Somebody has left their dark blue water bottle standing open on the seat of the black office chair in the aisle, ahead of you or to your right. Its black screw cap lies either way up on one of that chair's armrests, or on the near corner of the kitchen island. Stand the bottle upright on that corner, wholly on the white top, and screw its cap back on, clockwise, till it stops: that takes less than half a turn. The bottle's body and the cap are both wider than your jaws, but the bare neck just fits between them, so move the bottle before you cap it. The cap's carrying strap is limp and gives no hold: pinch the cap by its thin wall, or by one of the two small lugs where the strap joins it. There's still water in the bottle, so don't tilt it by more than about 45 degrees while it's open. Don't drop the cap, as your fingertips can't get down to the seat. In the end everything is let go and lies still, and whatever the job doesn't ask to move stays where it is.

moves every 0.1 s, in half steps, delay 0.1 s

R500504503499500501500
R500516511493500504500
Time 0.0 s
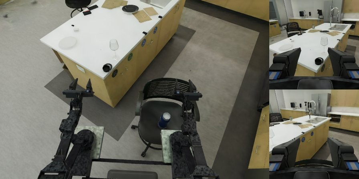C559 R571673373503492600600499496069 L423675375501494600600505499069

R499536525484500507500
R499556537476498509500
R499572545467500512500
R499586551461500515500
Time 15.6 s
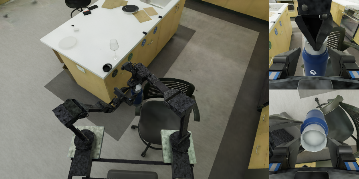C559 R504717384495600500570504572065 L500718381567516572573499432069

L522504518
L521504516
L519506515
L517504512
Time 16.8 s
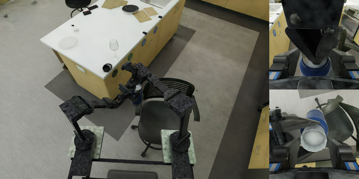C559 R504717384495600500569504572065 L507719388567517572573499432067

L501502499500500500460
L500500500500500500460
L500500500500500500460
hold
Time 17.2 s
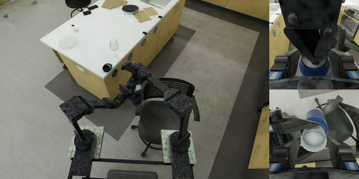C559 R504717384495600500569503572065 L507719388568516572573499432065

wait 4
R500500500500500500514
R500500500500500500505
hold
R500506500 L500494500
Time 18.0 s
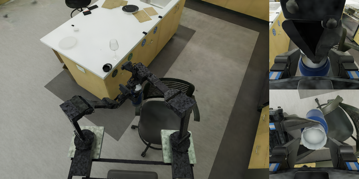C559 R504716384495600500569504572068 L507720388567518572573499432065

R500510500 L500492500
R501510501 L500492500
R500510500 L500494500
R500508500 L500494500
R500478500499500499472 L500494500
R503450500499500499472 L500494500
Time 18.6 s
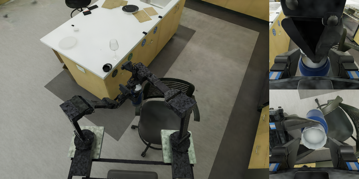C559 R504716384495600500569503572067 L507720388567517572573499432065

R512436483499500499505
R521432467501502501505 L499512499
R534446446 L496518501496498504490
R543472435 L496506501
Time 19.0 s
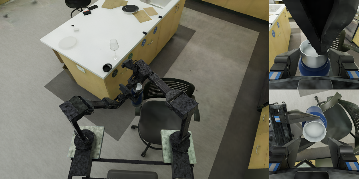C559 R507707381496600500570503572068 L508718387568516572573499431065

R550500431
R537506449
R537506449 L481494521500494500490
R543510440 L463484546500488500490
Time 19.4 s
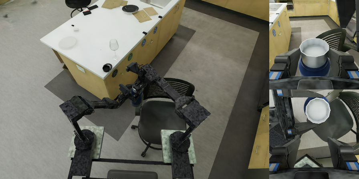C559 R514705371495600501570503572068 L507719388567517572573499432065

R548510432 L450474561500482500490
R535508450 L465470550503486497490
R519508474 L469456549504488496490
R507510487 L463450554507486496490
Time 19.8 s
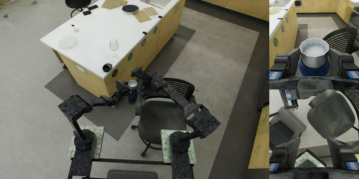C559 R520705362494600501570503572068 L499720396560521577579499439065

R503510494 L452444562507482496490
R502508496 L465448547507488496490
R502508496 L465450547507488496490
R502508496 L460448551507486496490
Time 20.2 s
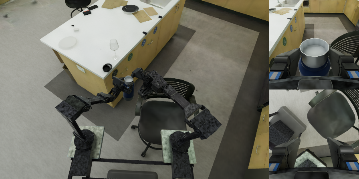C559 R520705361495600501570503572068 L491717404553521582584500446065

R503506497 L452444560509484495490
R501504499 L462448547509488495490
L462450550507488496490
L462452556507486496490
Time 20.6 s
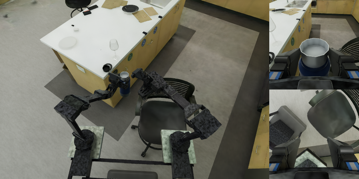C559 R521706361495600501570503571068 L482715412545521587589500454065

L456450564507484496490
L465458550507488496490
L465468553506488497490
L463476560504488499490
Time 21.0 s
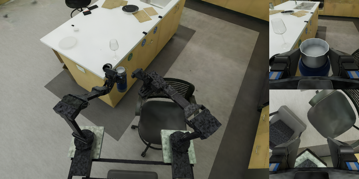C559 R521706360495600501570503571068 L475710420538519590592500461065

L457474571504486499490
L466476554504488499490
L466478557504488499490
L467480564504488499490
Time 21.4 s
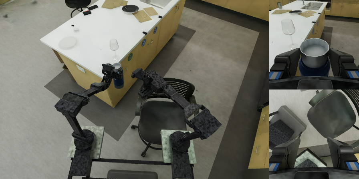C559 R521706360495600500570503571068 L467710430531520593595500469065

L461480573504488499490
L467480556504490499490
L465476556507490499490
L462474561507488499490
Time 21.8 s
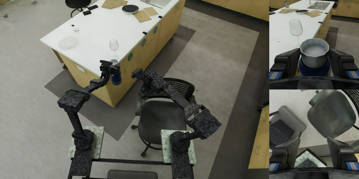C559 R521706360495600500570503571068 L461711439524520595597500475065

L456474570507486499490
L463474551506490497490
L460474551506490497490
L457474557504490499490
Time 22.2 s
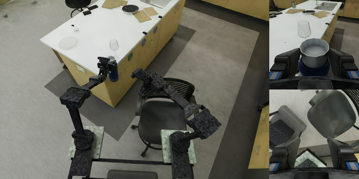C559 R521706360495600500570503571068 L453711448517520596598500482065

L449472568507488499490
L459472550507490499490
L456470550507490499490
L455468554507488499490
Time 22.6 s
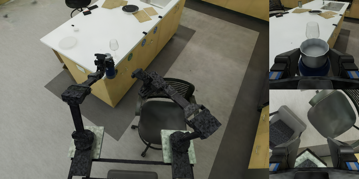C559 R521706360495600500570503571068 L445712456511520597599500489065

L445468561506488500490
L455466546507490499490
L451466544507490499490
L448466550507490499490
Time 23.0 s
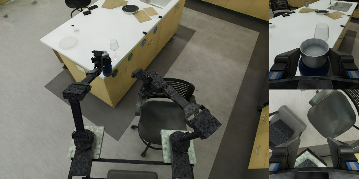C559 R521706360495600500570503571068 L436712464504520598600501496065

L443464557507488499490
L454464541508490500490
L451460541508490500490
L445460547508490500490
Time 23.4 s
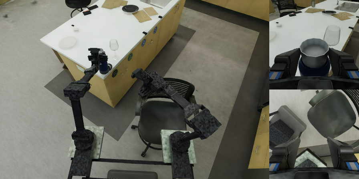C559 R521706360495600500570503571068 L427713471498521598600501502065

L436460552507488499490
L450460537507490499490
L445456535509490497490
L442458541510490499490
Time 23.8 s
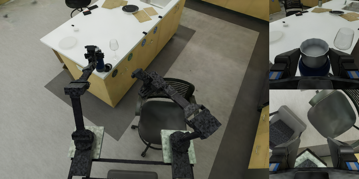C559 R521706360495600500570503571068 L417714478491521597600501509065

L435454548508490500490
L450456534508492500490
L450460528510492499490
L453466531510492499490
